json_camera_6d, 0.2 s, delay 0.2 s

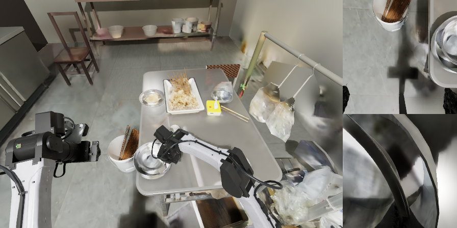R -33 242 833, -25 59 77, 92 39 0, 4. L -316 147 593, 0 29 96, 100 -7 3, 94. Camera 838, -2 -69 -72
{"right": {"position": [-0.033, 0.242, 0.833], "rotation": [0.295, -0.708, 0.642, 0.922, 0.387, 0.003], "gripper": 0.004}, "left": {"position": [-0.316, 0.147, 0.593], "rotation": [-0.078, -0.954, 0.288, 0.997, -0.074, 0.027], "gripper": 0.094}}

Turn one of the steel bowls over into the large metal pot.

{"right": {"position": [-0.035, 0.244, 0.833], "rotation": [0.286, -0.712, 0.642, 0.925, 0.379, 0.008], "gripper": 0.000}, "left": {"position": [-0.316, 0.147, 0.592], "rotation": [-0.078, -0.955, 0.288, 0.997, -0.074, 0.026], "gripper": 0.094}}
